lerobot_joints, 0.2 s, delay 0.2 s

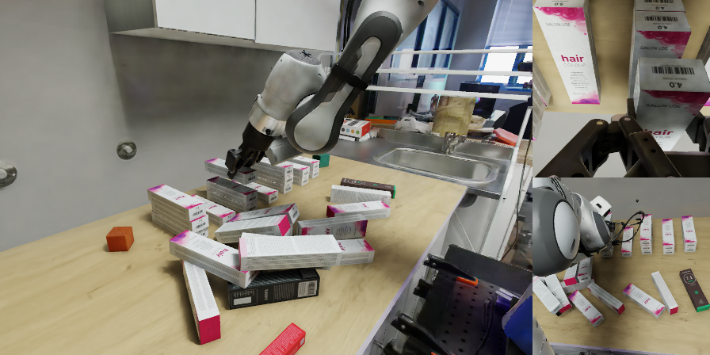R joints 10 19 -7 -128 -23 180 25, 671 74 105, 55 2 -83, -3 100 0, 46. Camera 135 569 365, 62 -70 -35, -75 -66 2
{"j1.pos": 10.0, "j2.pos": 18.9, "j3.pos": -6.7, "j4.pos": -128.2, "j5.pos": -23.1, "j6.pos": 180.5, "j7.pos": 24.9, "grip.pos": 52}

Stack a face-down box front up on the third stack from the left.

{"j1.pos": 11.1, "j2.pos": 21.7, "j3.pos": -8.2, "j4.pos": -127.3, "j5.pos": -23.5, "j6.pos": 182.5, "j7.pos": 25.6, "grip.pos": 7}
